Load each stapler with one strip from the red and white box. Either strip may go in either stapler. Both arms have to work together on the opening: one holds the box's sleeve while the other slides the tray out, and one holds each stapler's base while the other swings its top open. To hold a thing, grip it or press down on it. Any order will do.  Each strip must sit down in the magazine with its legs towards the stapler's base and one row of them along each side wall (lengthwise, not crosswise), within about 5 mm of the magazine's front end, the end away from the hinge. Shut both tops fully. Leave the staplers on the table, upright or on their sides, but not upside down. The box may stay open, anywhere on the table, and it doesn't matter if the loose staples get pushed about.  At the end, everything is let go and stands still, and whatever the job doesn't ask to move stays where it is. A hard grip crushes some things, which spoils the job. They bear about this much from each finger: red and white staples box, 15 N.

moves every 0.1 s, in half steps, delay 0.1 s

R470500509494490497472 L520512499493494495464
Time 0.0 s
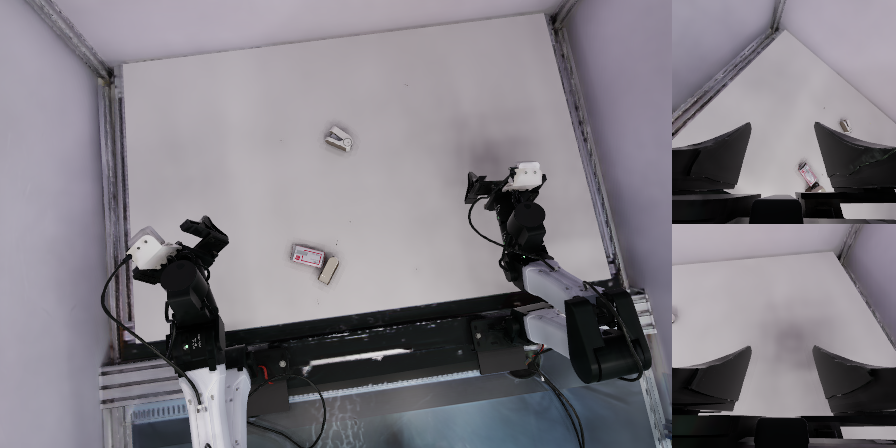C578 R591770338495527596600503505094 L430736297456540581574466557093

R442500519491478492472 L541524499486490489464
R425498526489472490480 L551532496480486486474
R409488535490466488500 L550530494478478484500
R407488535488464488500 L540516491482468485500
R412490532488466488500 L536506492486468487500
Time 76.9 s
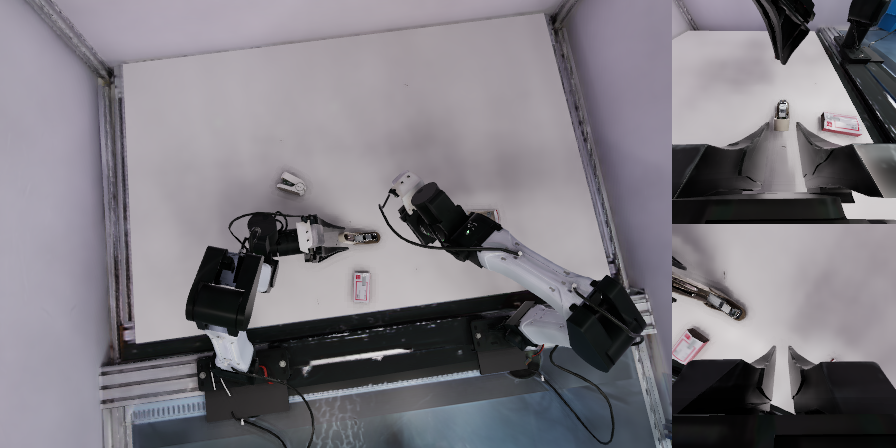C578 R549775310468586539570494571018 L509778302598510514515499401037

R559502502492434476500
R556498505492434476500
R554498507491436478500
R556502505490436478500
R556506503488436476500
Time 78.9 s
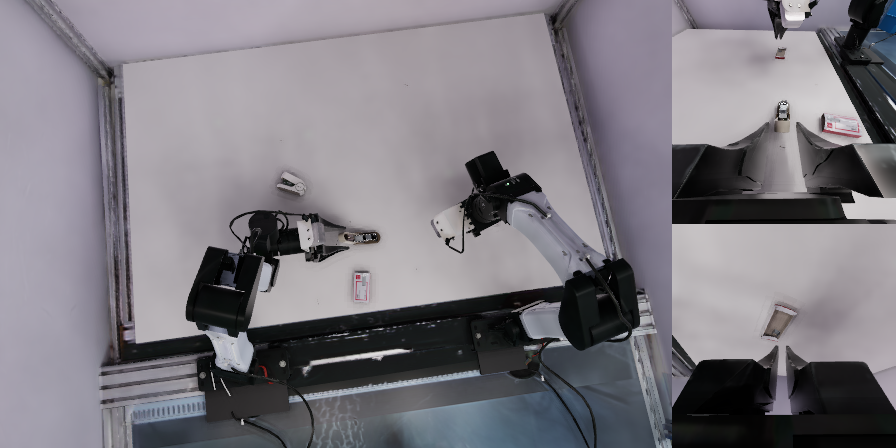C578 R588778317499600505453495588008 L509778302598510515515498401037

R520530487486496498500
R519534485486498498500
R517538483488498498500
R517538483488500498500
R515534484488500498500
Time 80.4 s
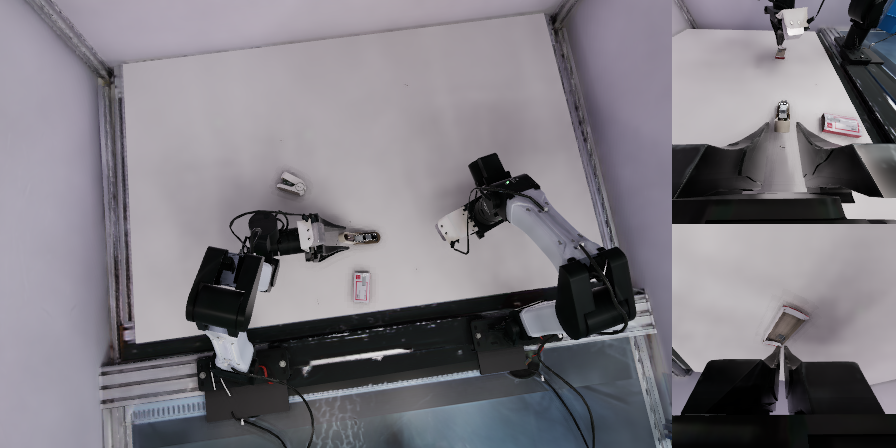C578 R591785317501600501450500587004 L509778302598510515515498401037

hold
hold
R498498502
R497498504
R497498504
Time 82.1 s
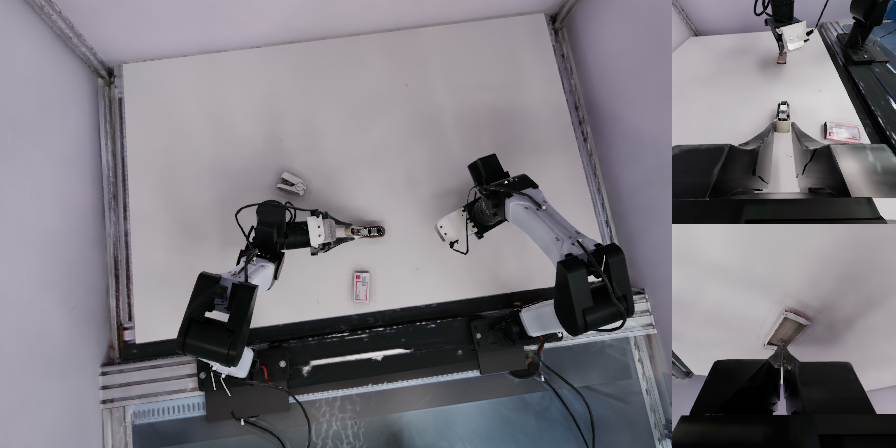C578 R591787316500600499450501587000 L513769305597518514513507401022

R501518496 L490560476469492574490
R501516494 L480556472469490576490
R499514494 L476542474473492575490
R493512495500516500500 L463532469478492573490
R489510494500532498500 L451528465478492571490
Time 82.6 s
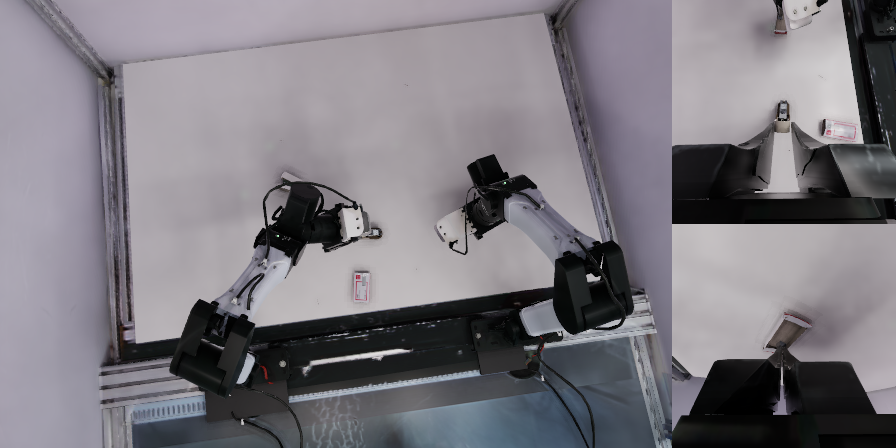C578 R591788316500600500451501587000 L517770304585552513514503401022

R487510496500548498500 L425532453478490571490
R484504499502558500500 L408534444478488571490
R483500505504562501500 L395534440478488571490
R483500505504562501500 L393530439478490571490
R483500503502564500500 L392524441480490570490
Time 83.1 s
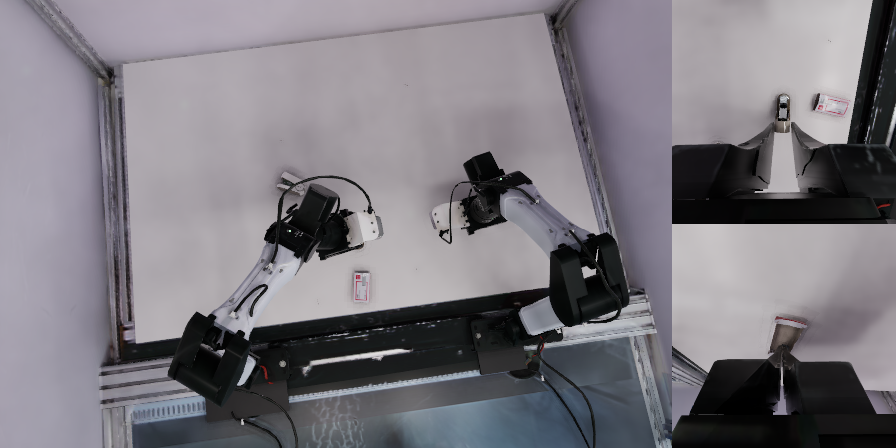C578 R591789316501600498476502597000 L508772299560579512519500402022

R483500503502564500500 L392520441480492570490
R484500501502564500500 L391518439480492570490
R486500502502564500500 L393512439480490570490
R486500502502564500500 L393510439480490570490
R488500502502564500500 L391508439480488570490
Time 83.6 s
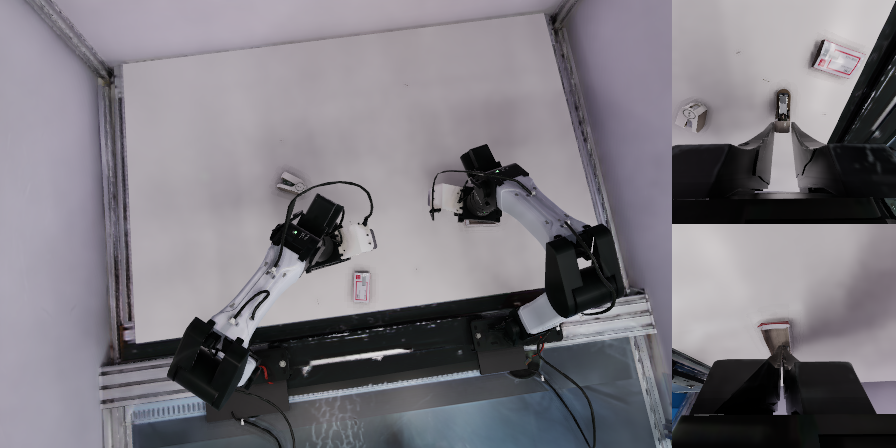C578 R590789317501600499511501599000 L494774291528596507523500403022

R488500502502566500500 L391508439478488569490
R488500502502566500500 L389508439478486571490
R489500502500566500500 L402514445479488567490
R491500503502568498500 L413522451477488565490
R493498505502568498500 L434532460478492559490
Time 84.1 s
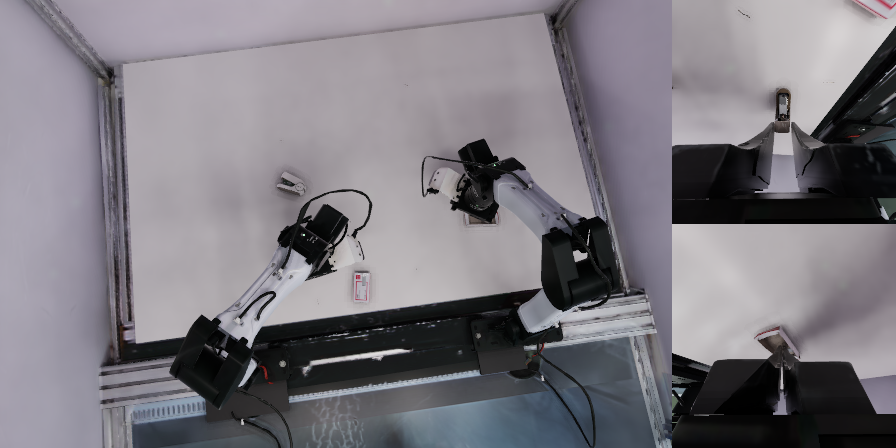C578 R588790317501600498544501590000 L481775284497600501528502404022

R493496505502568498500 L447538467479494553490
R493496507502568498500 L460540475482496548490
R492496509504568499500 L467538480484496544490
R493498507504568499500 L470528483488496536490
R492498509504568499500 L474520487491496529490
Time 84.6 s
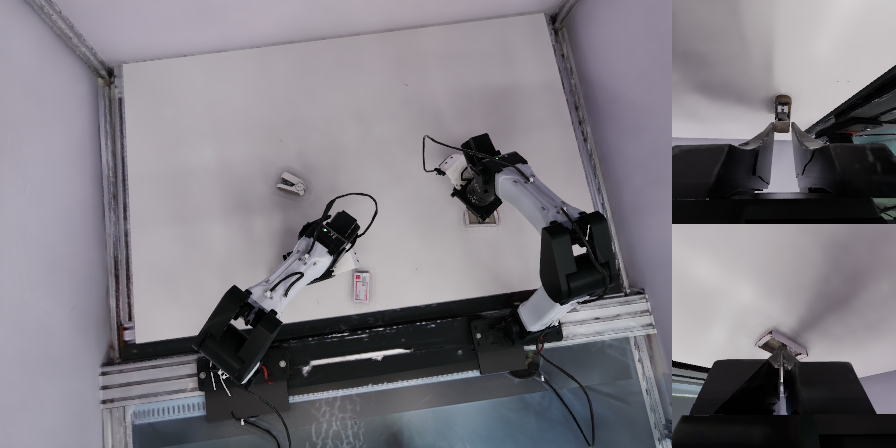C578 R587790317501600498574501567000 L476783281475596493529501404022

R494498509504568499500 L477516490492498521490
R494496511504566499500 L478520488491498519490
R496496510504566499500 L478520488491498517490
R496496512502566498500 L478518488489498516490
R498498512502566498500 L478516486489498514490
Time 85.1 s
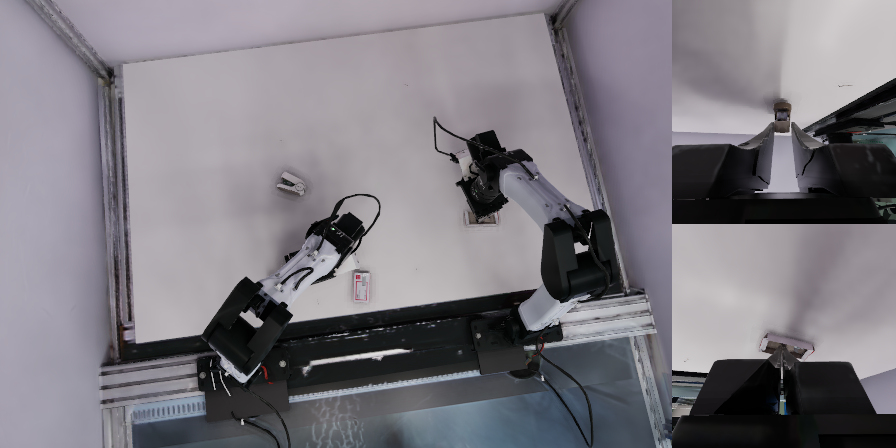C578 R587790317501600498593500537000 L476784281469595493530502405022

R498498510502566498500 L478516486489498514490
R501498508504566499500 L478514486492498513490
R501496508504566499500 L478516486492498513490
R501498508504550499500 L480514486492498513490
R499496506504532499500 L480514486492498511490
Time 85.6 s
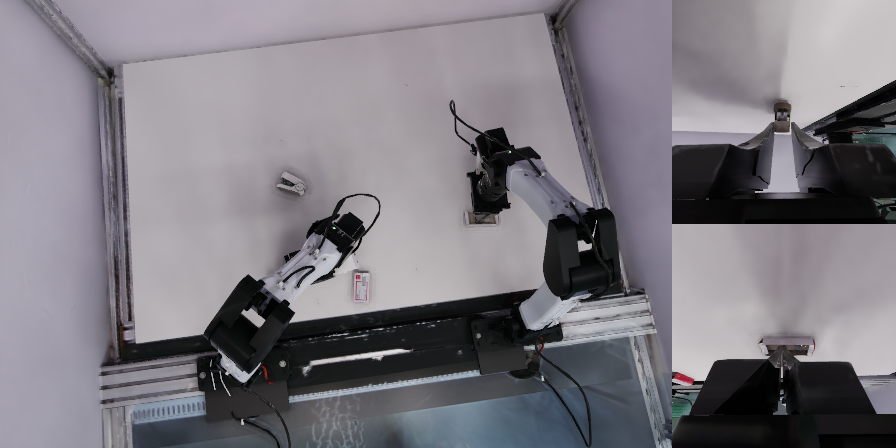C578 R587790317500600497600500502000 L476784281468594492530502405022

R497492504504518499500 L482512487492498511490
R497488504502510498500 L482512487492500509490
R500484502502508498500 L484512487493500507490
R499480504504506499500 L486510489493498507490
R499474508506506499522 L486510487493498505490
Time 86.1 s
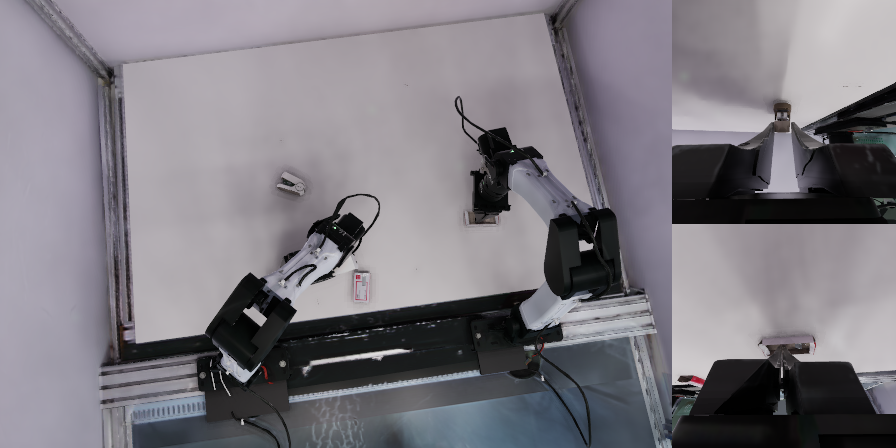C578 R587790317500600496600499493000 L475785280466594491530502405022

R498470512508506499522 L488510490493498505490
R497468516508504499520 L489508490495498505490
R497472516510504500500 L489508490495500503490
R500476514510504500500 L489508490495498503490
R500480512510504500500 L489508490495498503490
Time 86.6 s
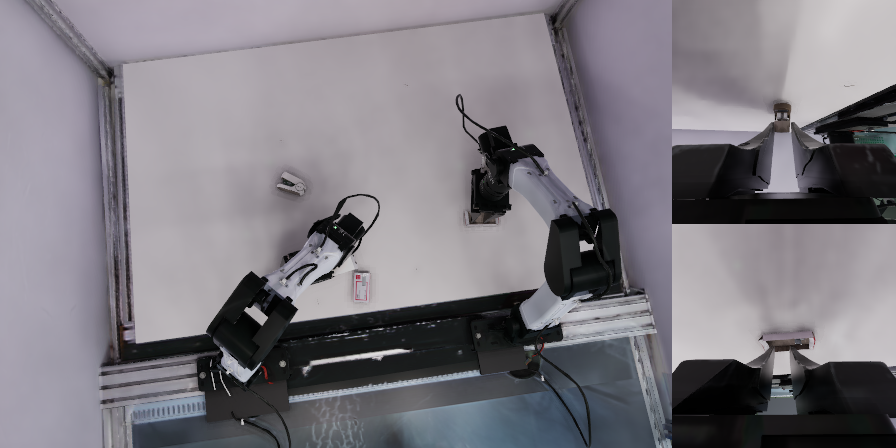C578 R587788317500600495600499493022 L474785280465593491530502405022

R500480512510504500500 L489508490495498503490
R500482512508504499500 L489508490495498503490
R500484510508504499500 L489508490495498503490
R501490508506504499500 L489508490495498503490
R501496506 L489508490495498503490
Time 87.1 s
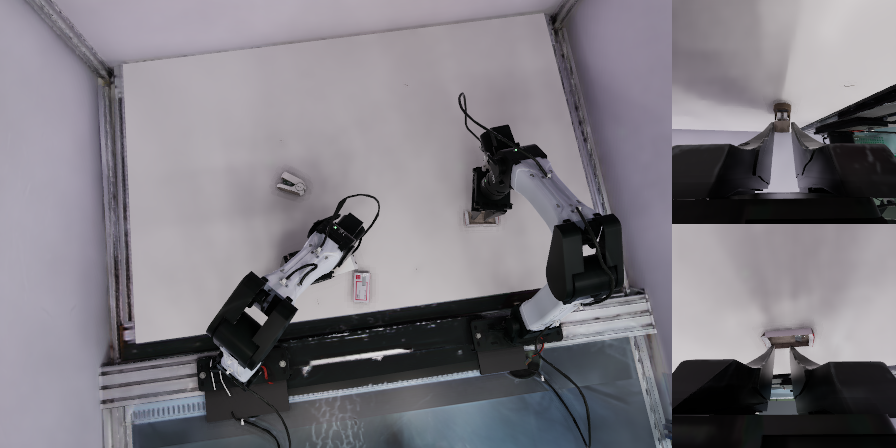C578 R587786317500600498600500491022 L474785280465593491530502405022

L489508490495498503490
L489508490495498503490
L489508490495500503490
L489508490495500503490
L489508490495500503490
L489508490495498503490
L489508492
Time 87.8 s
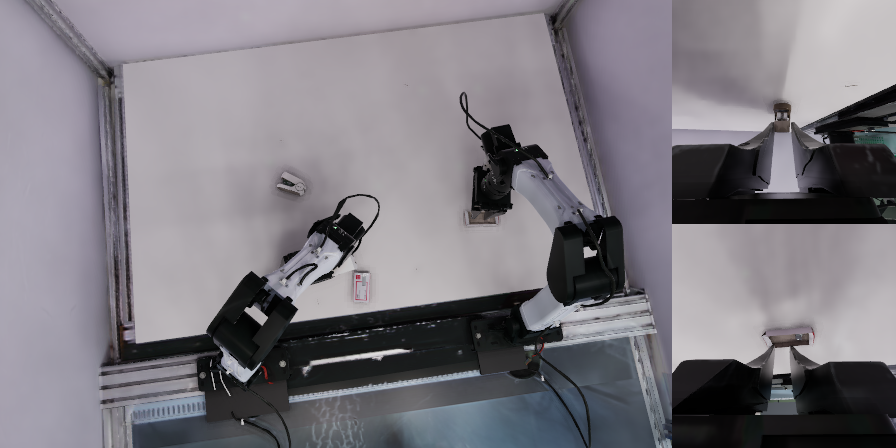C578 R587785318500600499600500490022 L474785280464593491530502405022

L493506493
L497504493
L497504493
L499502494
L499502494
R500502500498482500478 L499502494496500499523
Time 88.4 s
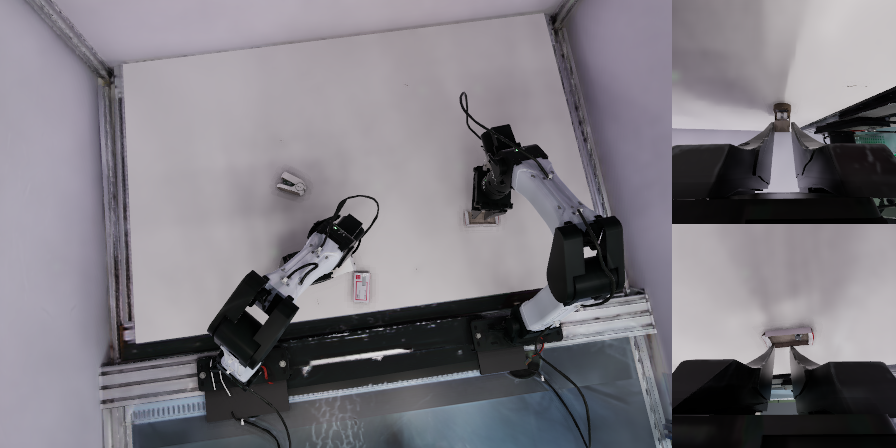C578 R587785318500600499600500490022 L474785280463592490529502404022

R502502498498466500478 L499502494496500499523
R503502496498450500487 L499500494498500500519
R503506492498440500500 L498490498
R504506490496434499500 L498462500
R502506490496432499500 L496436499
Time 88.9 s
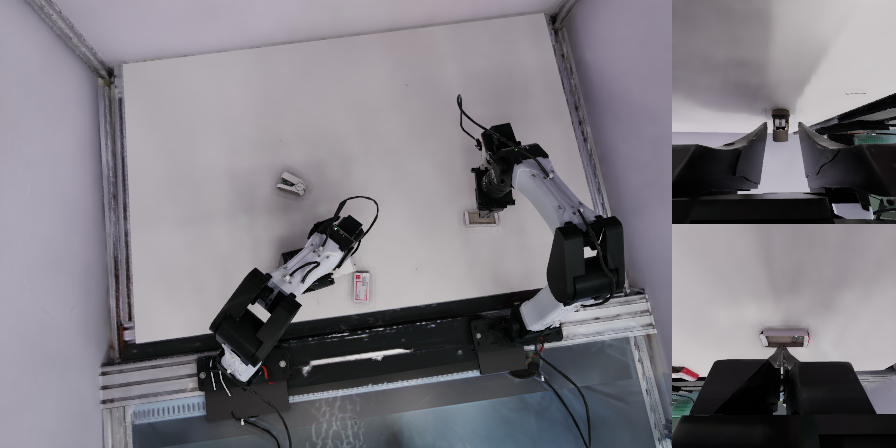C578 R588785319500600500600500507000 L474787279464593489530501405043

R500506490496430499500 L497416506500498500540
R498506489496428499500 L502402514502498498540
R498506489496428499500 L505418541510484491531
R498506488496428499500 L500440559514472486500
R498506488496430499500 L499460579517462481500
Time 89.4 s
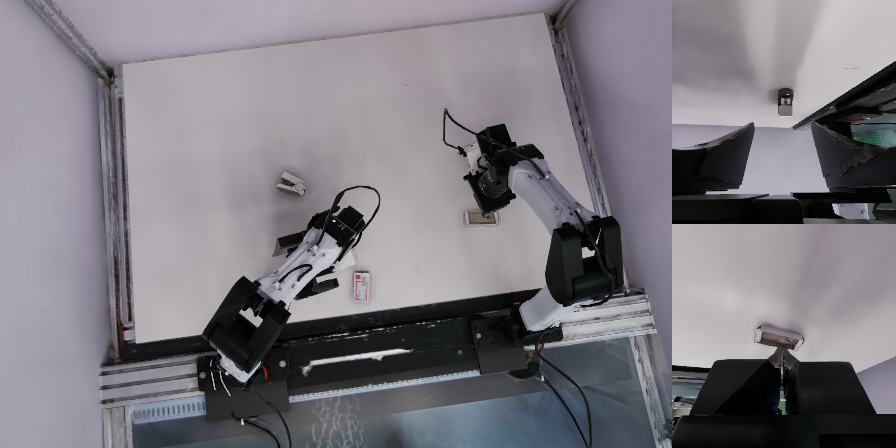C578 R589785319500600500591500541000 L475778283467594490533502406084

R500506486496430499500 L503472590522458479500
R499506484496446499500 L509482564515470484500
R499506482496444499500 L513490567515470484500
R499506480496442499500 L516492574517466481500
R499506482498452500500 L517490568517472483500
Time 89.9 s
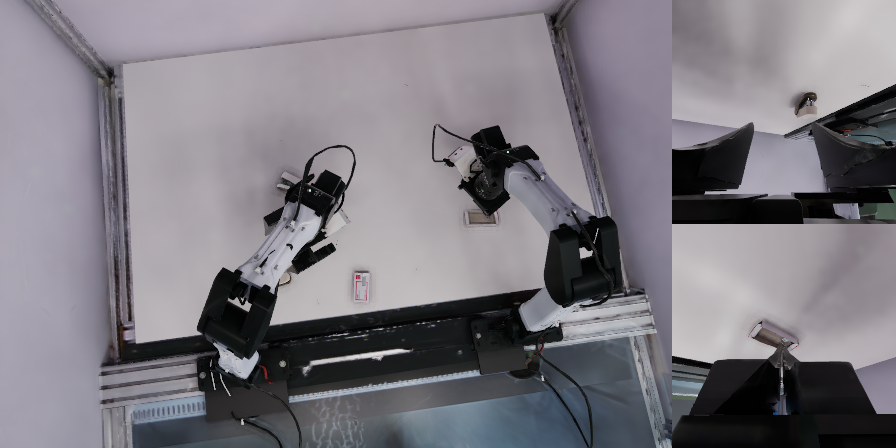C578 R590785319501600500574500567000 L474775295478597492554505416085

R497506481498448502500 L515490582521466481500
R499506484498446502500 L516490586524464480500
R496506485498454502500 L518490574519470483500
R494506487498448502500 L521490583522468479500
R494506487498444502500 L517488590524464478500
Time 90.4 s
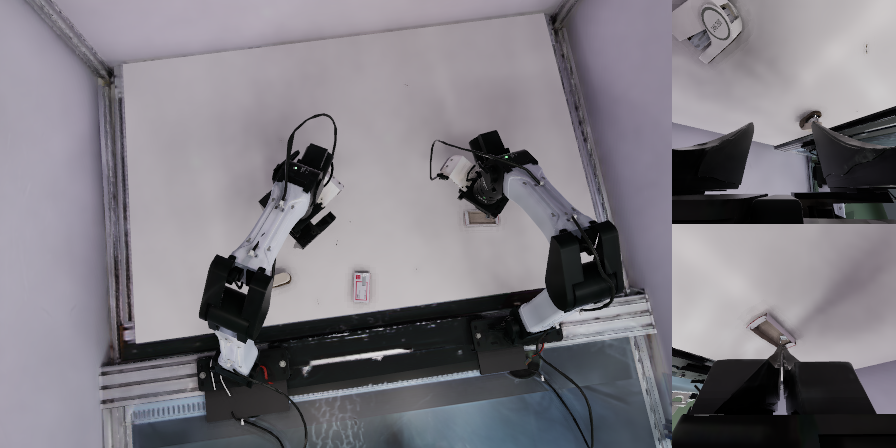C578 R591785318501600499555500583000 L475775308488599497570506429085

R494508485498452502500 L518488576521470481500
R495508483498448502500 L518488588524466480500
R494508485498446502500 L519488592526462480500
R494508485498454502500 L519486582523470482500
R494506487498450502500 L520486588526466480500
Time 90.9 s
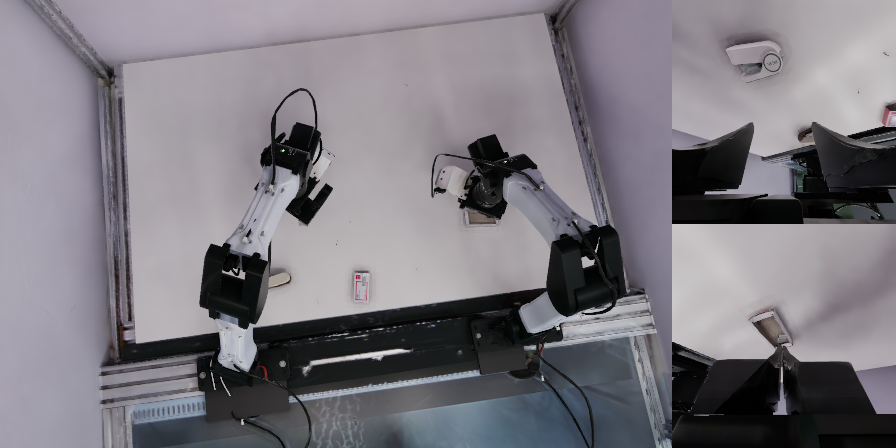C578 R591785318501600500533500594000 L476775320497600505583505444085

R494508487498450502500 L516484586524466480500
R494508485498452502500 L518484588524468480500
R493508483498448502500 L515494582519472483500
R492508485498446502500 L515500567514476488500
R492508485498452502500 L515500555512482490500
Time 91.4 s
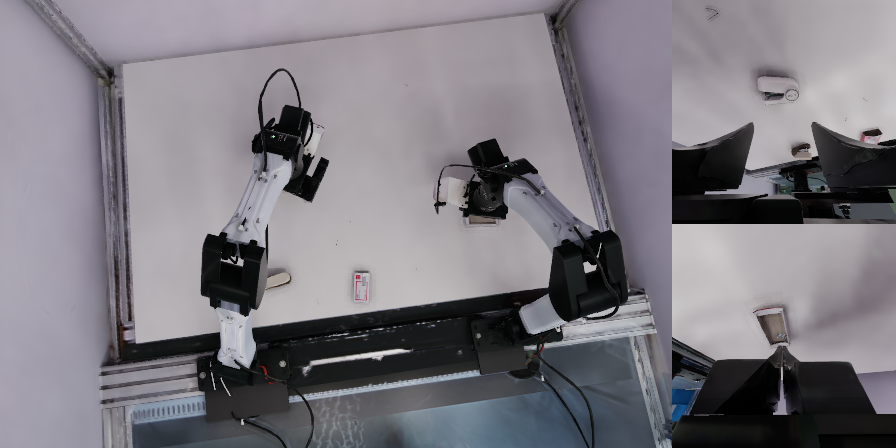C578 R592784318501600500510500599000 L477776331504599513592502460085

R492510487498456502500 L513504543507486493500
R492512487498462502500 L510502534505492497500
R492512485496466501500 L507502532502494498500
R492512485496468501500 L506502523500496500500
R492510485498470502500 L504502515498496500500
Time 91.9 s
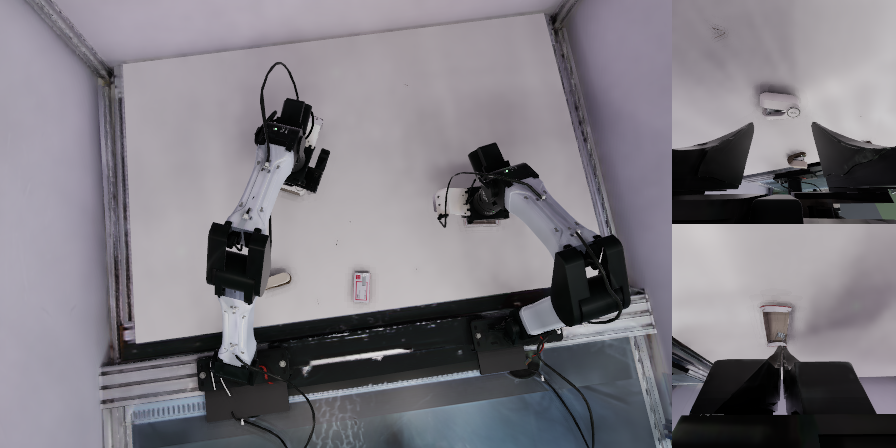C578 R592784318501600500491500600000 L478780335504599512594500465085

R493514483498476502500 L502496512
R491518482498482502500 L502490512
R490518484496486501500 L502484512
R490516484496488501500 L502482514
R490516484496490501500 L502482514
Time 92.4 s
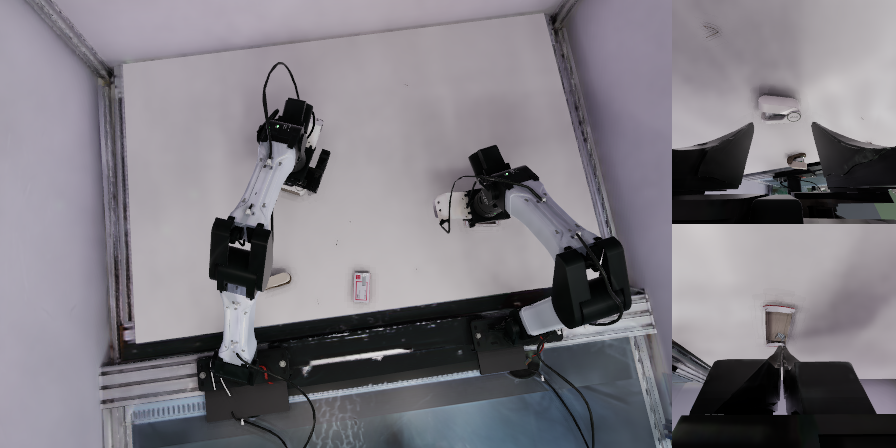C578 R592785318501600501484499599000 L478782335504600509594500466085

R490516484496490501500 L502482514
R491516482496490501500 L502484514
R491514480494490501500 L503490509
R493512483494492501500 L502496502
R495506491
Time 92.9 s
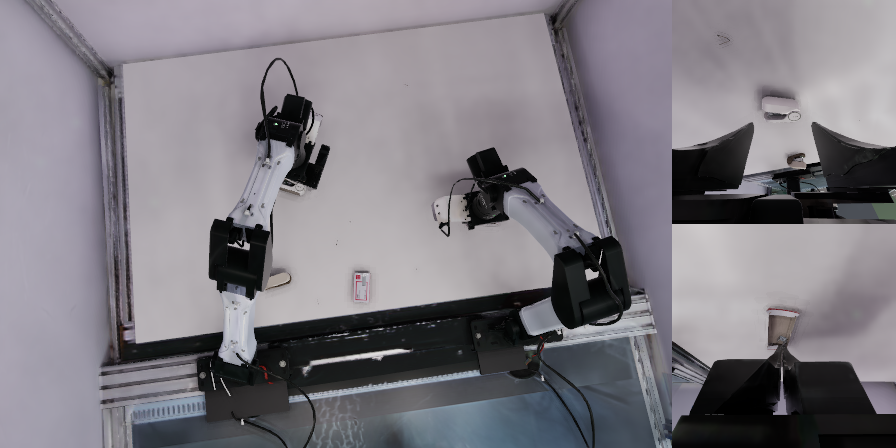C578 R592786317501600500481500598000 L478780337504599512594500467085

R497504495
R499504496
R496502497
hold
hold
hold
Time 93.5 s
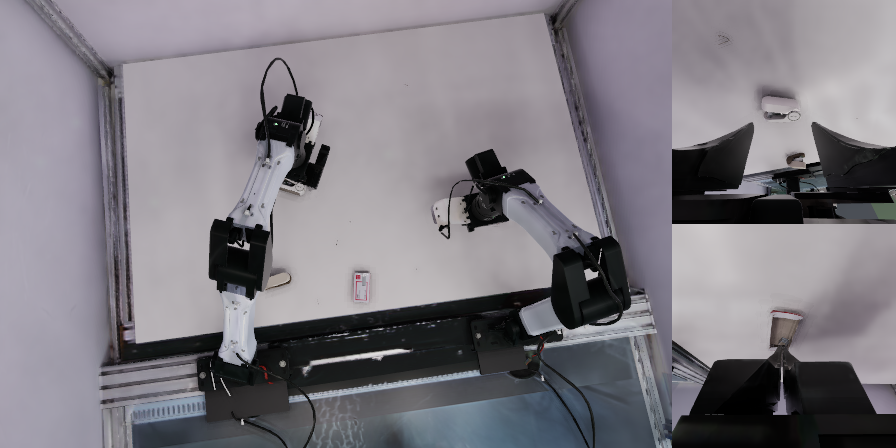C578 R591787316501600500480501598000 L478780337504599512594500467085

hold
hold
hold
hold
R500502500 L496512497485498506500
R500504502 L494522497468494511500
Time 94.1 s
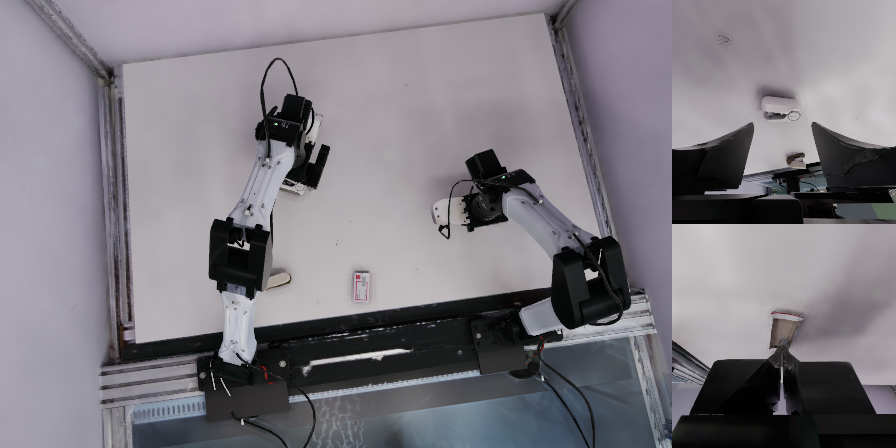C578 R591787316500600499479501598000 L478780337504599511594500467085

R499504504 L494532497463492512500
R497506504 L489540482461492514500
R497508504 L484532463467494513500
R497508506 L485516469480496509500
R499506504 L487508480491498507500
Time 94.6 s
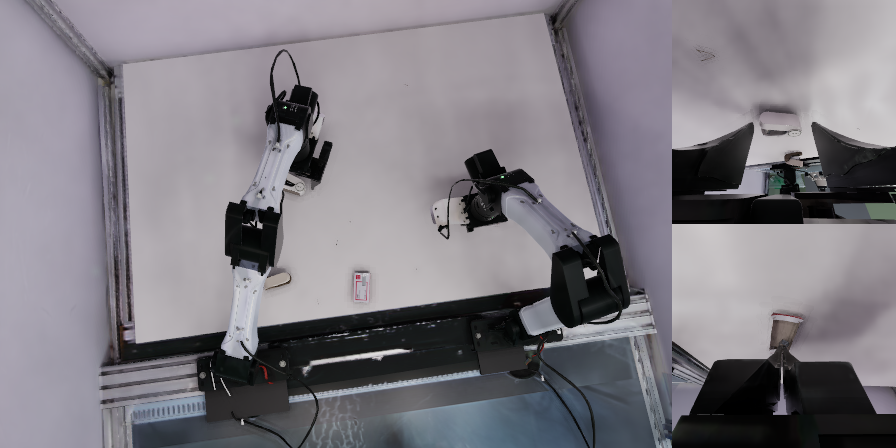C578 R591787316501600499479501598000 L479787339500600495595498470085

R499506504 L490508488495498505500
R500508502 L489514490495498505500
R500508502 L489520490
R500508500 L489522490
R500510500 L489520490
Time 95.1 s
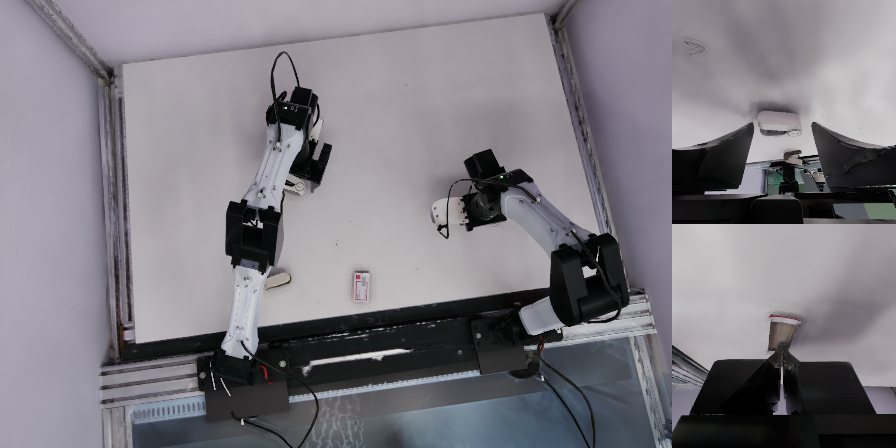C578 R591788317500600499479501598000 L479788337500600493596498470085

R500512500 L491514494
R500510500 L492510499
R502508500 L492510499
R500504500 L492510499
R500504500 L492510497
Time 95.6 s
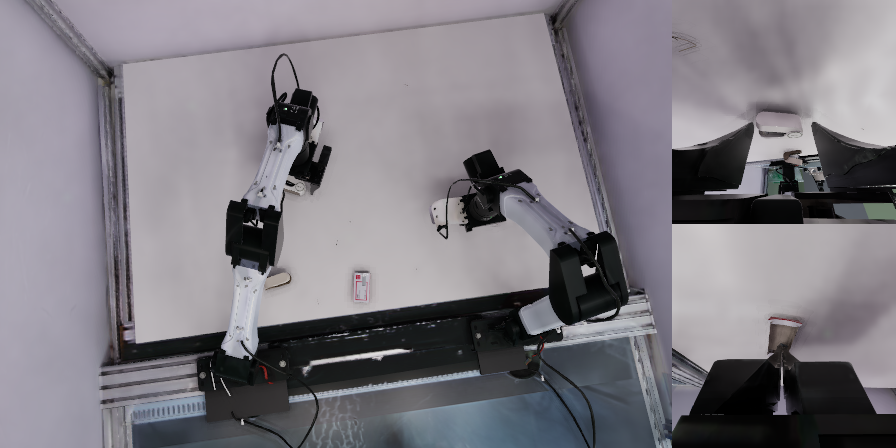C578 R591789316500600499479501598000 L479789337499600492596498471085

R500504500 L492510497
L494508497
L496502501
hold
hold
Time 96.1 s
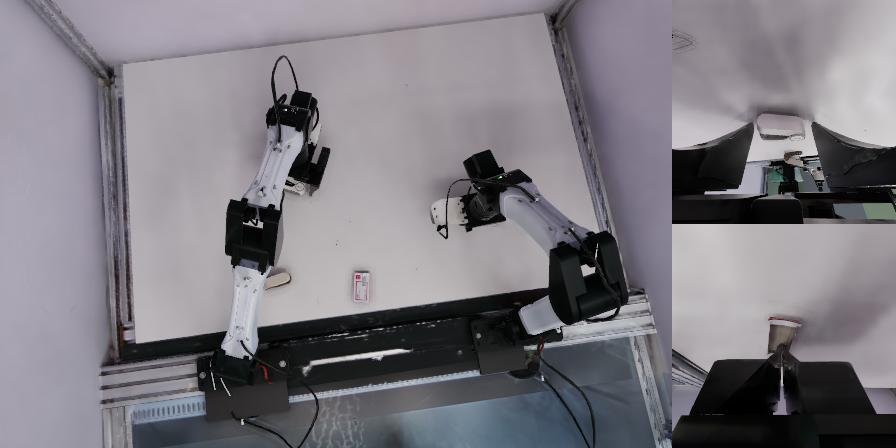C578 R591789317500600499479501598000 L478790336498600491596499471085

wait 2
R500502500500500498504 L500498500500500500494
R500504498 L502498500502500500494
R500504498 L502498500502500500487
R500504498 L502498500502500498487
R496504497500506500500 L500498500500500498487
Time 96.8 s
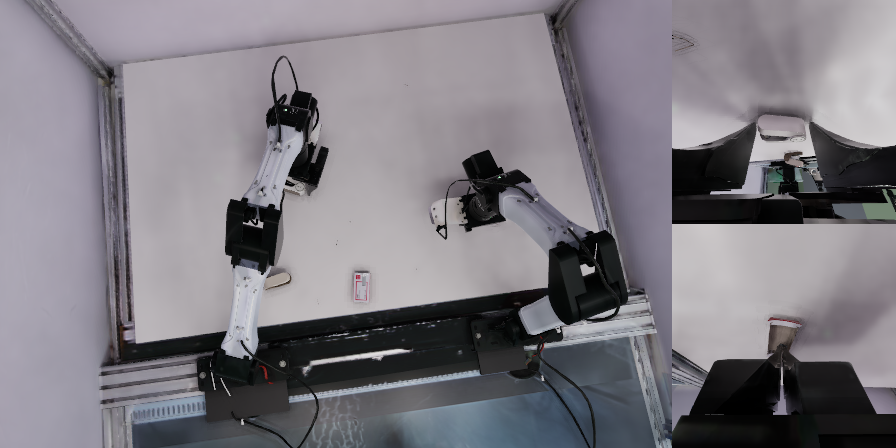C578 R591789317501600499479501598000 L478791336498600491596500471074

R494504497500512500500 L500496500500500498487
R492504497500518502500 L502462502512504492487
R490504496500520502500 L504434503521508485487
R488504496497526504500 L497424504532514477494
R486504498497530504500 L497414516543518471494
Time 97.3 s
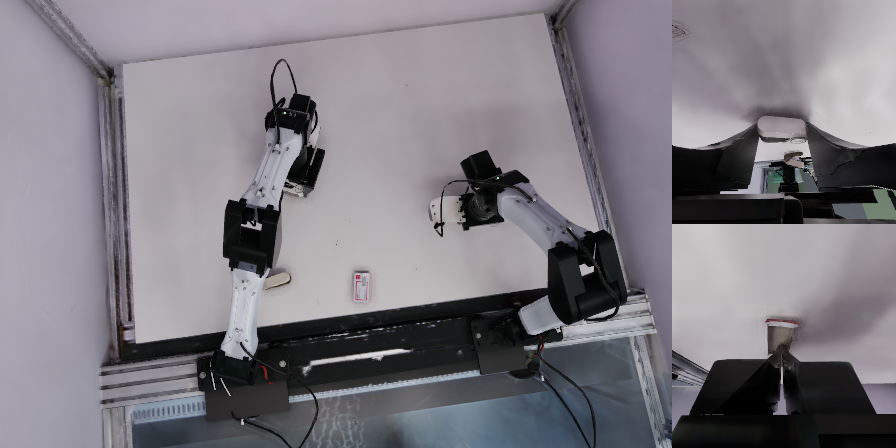C578 R591789317503600501486499599000 L477790334498600492596499471065

R486502498497540506500 L495426528553522464494
R484502497497546506500 L496442536557524463504
R484502497497550506500 L496464538559526461500
R482504497497552508500 L497472540559528461500
R482502497497554508500 L499472544564530460500
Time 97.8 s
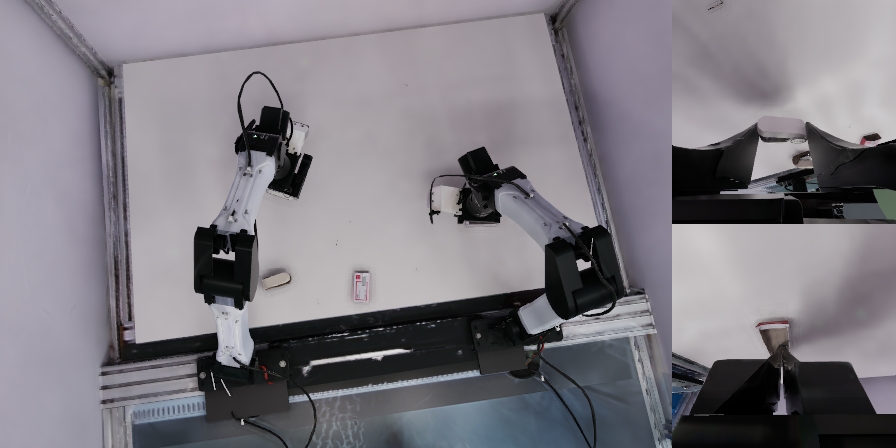C578 R590789317504600502509498600000 L472783331515598512593490464065

R480502497496556510500 L500464551568530459500
R480502497496556510500 L502458551570530459500
R480502497496558510500 L501454553572532459500
R480504497496558512500 L503452553571532461500
R480504497496558512500 L504452549571534461500
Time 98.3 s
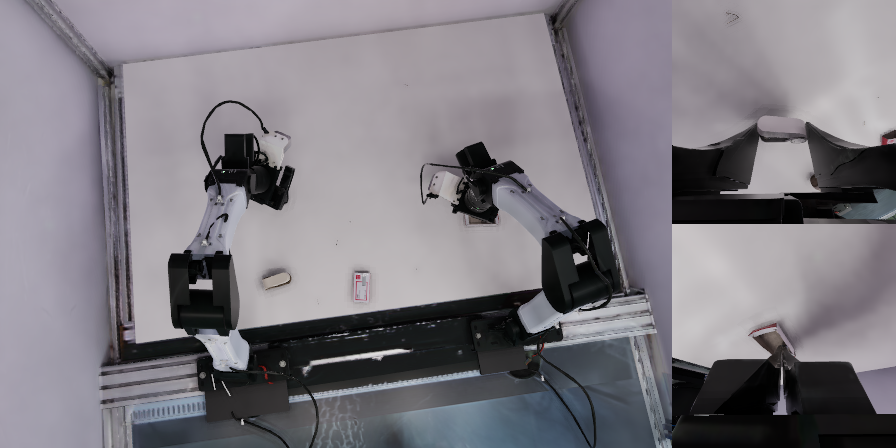C578 R590789318506600502537496593000 L467784331536587535586483453065

R478504498496560513500 L504448547573534462500
R478504498496560513500 L503444543573534462500
R478502498496560513500 L503440543575534462500
R478502498496560513500 L501436541577534462500
R478502498496560513500 L502434537577534464500
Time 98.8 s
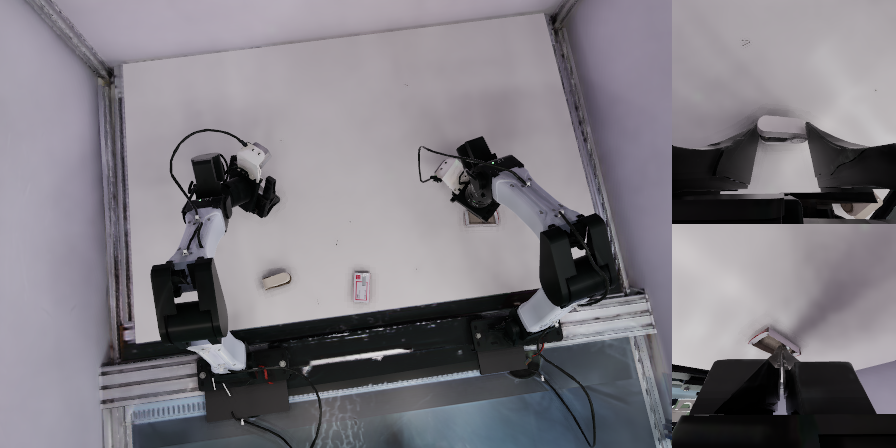C578 R589789318507600501563495577000 L463785333556565552578480441065

R478502500498560514500 L501436533577534464500
R478502500498560514500 L501444529577536466500
R480502501498560514500 L500456522573536466500
R487500504498560512500 L504468515564534470500
R498490510503560507500 L505468509559530473500
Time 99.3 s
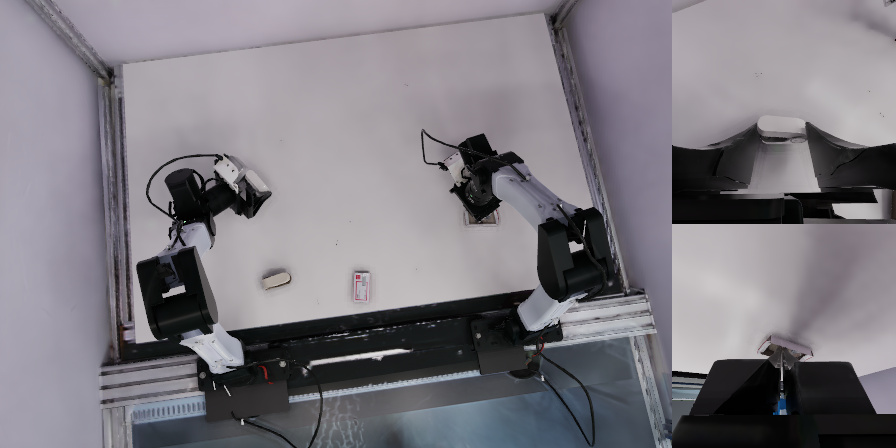C578 R587791317504600498584498554000 L459782337571533562568487428065

R498490510501560506500 L509472508547526484500
R498490512501558504500 L510480504536520490500
R498490512501544504500 L512492502527516496500
R498490512501530504500 L510502500520514499500
R498490512501518504500 L509508495514512498500
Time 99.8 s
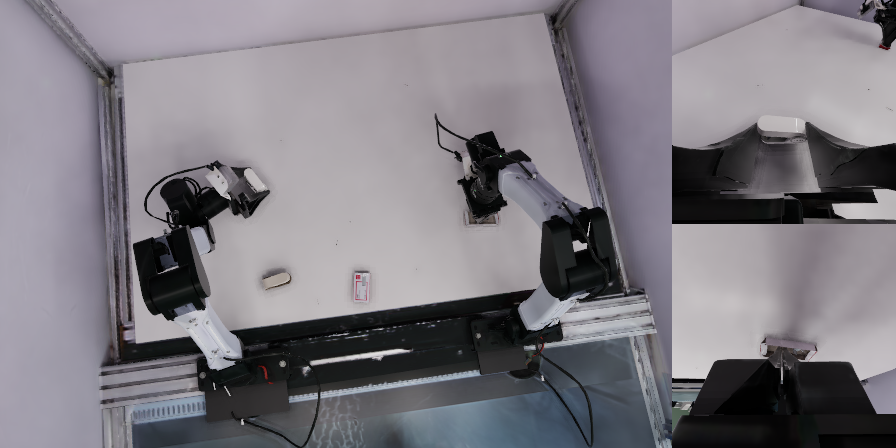C578 R587791317503600498596498527000 L458783338578515561562494422065

R498484512501512504500 L509506493510510500500
R498480512501508504500 L509502495510510500500
R498474512501506504500 L507502495510510500500
R498468512501506504500 L507508495510510500500
R500464512504506503522 L507504495510508500500
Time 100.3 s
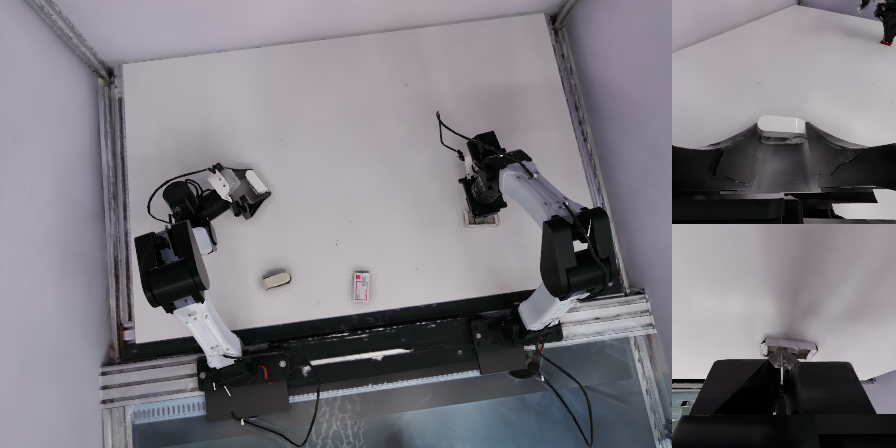C578 R586791316502600497597499523000 L458786338579514560561496421065

R504458515504504501522 L507502497506508499500
R505458517504504501519 L507502495504506499500
R505460519506504501500 L507502495502506498500
R505464519508504501500 L507502495502506498500
R506468515506504501500 L507502495502506498500
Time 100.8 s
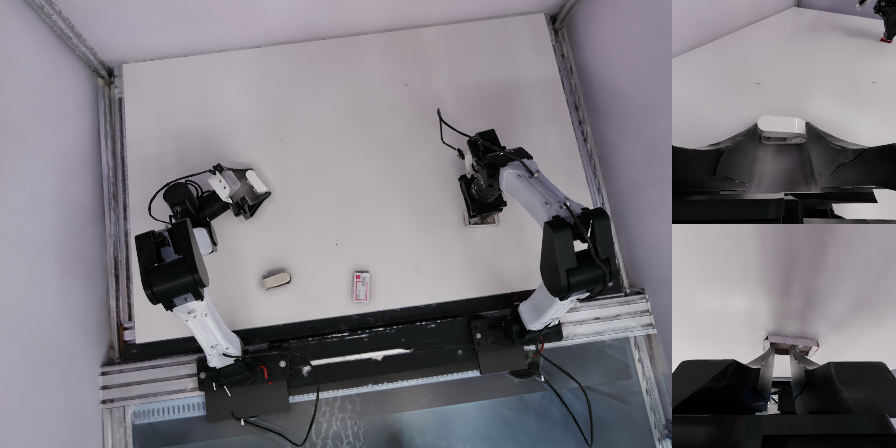C578 R586789316501600496597500523022 L458786338579512560560498420065

R508468515506504501500 L507502495502506498500
R507468517506502501500 L505502495
R505470517508502499500 L503502496
R506476513508502499500
R503484507
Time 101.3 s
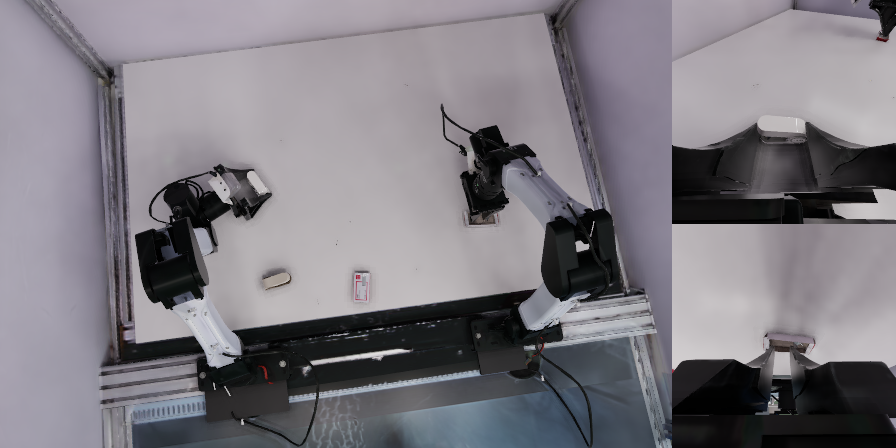C578 R586787318500600497598500521022 L459786338581511558558499419065

R504494503
hold
R502504502
R502504502
R502504502
R502504502
R502504502
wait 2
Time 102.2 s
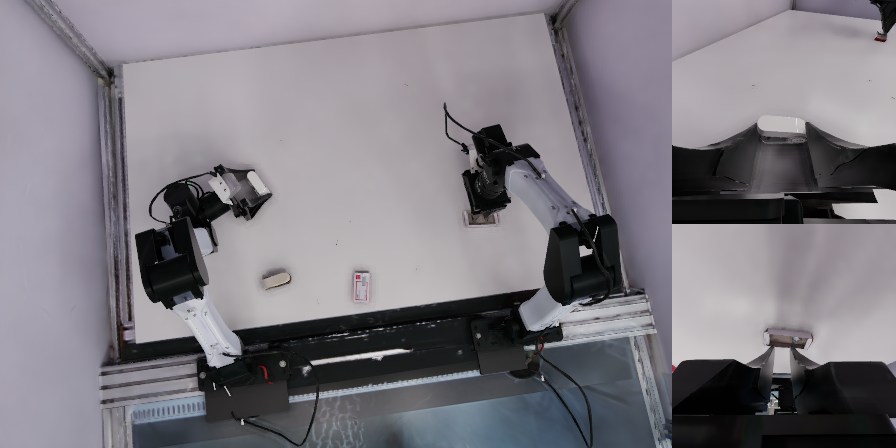C578 R586785318500600499598500521022 L459786338581511558558499419065

hold
hold
R502504500500488500486 L500500502498498500529
R502504498500476500486 L500500502500498500529
R505504497498464500490 L500500502500498500523
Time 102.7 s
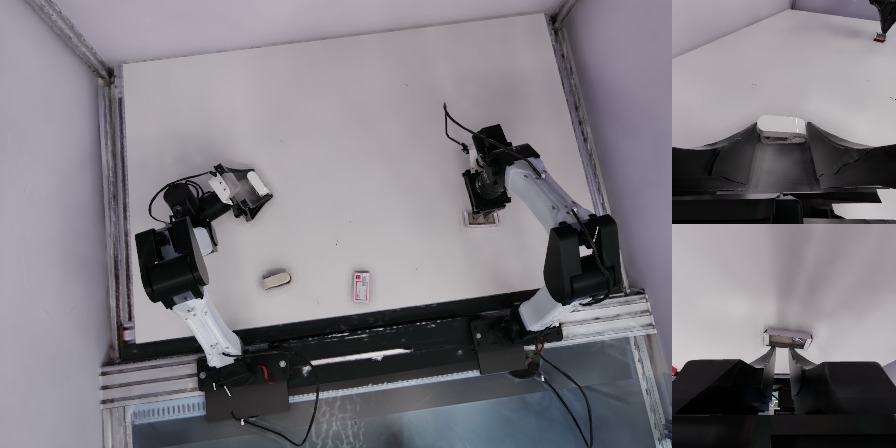C578 R586785318501600499598500522013 L459787337581511557558498418081

R505504495498454500500 L497494506
R505504493498450500500 L488482498
R506504491498446500500 L477470490
R506504489498446500500 L470452483
R506504487498444500500 L465436478
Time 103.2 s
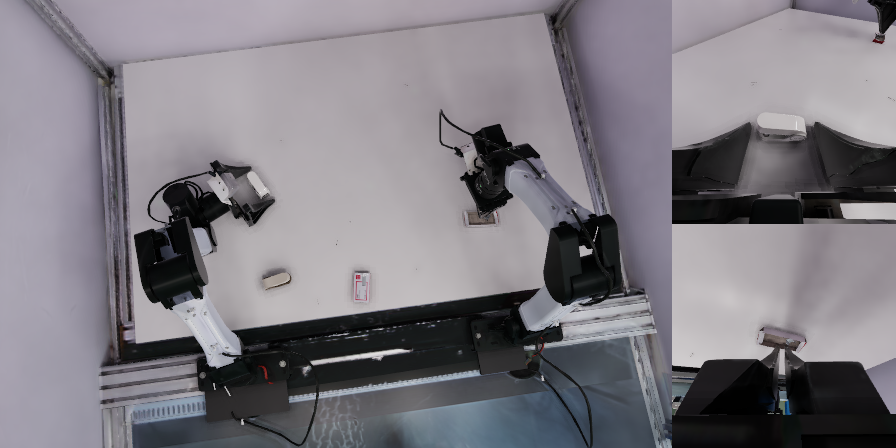C578 R588785319501600500591500541007 L458787337581512558559495419093

R505504485498444500500 L479418478508502503500
R503504482498444500500 L493412479508506503500
R501502482498444500500 L505432483502492502500
R501500482498444502500 L508452487495476503500
R501498484500444502500 L509472493491460505500
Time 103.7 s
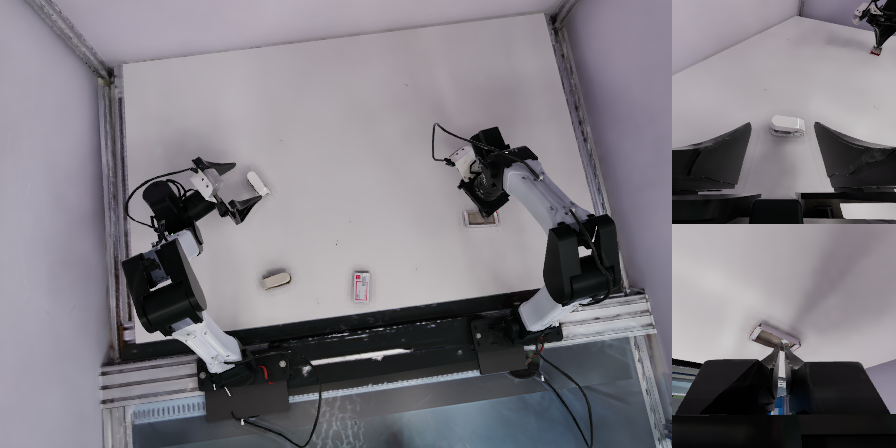C578 R590786318501600499577500563007 L452775335577513562563495423093

R501500484500442502500 L507476505491450507500
R499502484500454502500 L507470517494446509500
R496504485500468502500 L500464522496442510500
R494508487500478502500 L494464523496440510500
R494508487500484502500 L490466523496438510500
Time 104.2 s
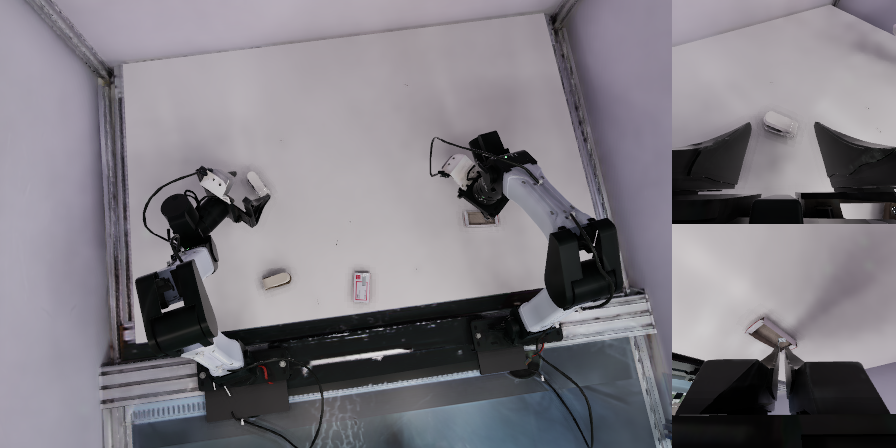C578 R591786318501600499562500578007 L455775334557524578582488444093

R492508487498488502500 L490470521496438510500
R492504485498488502500 L489474516495436507500
R492504485498490502500 L488480512491436507500
R492504485498490502500 L486482510491434507500
R492504485498490502500 L485482508489434506500
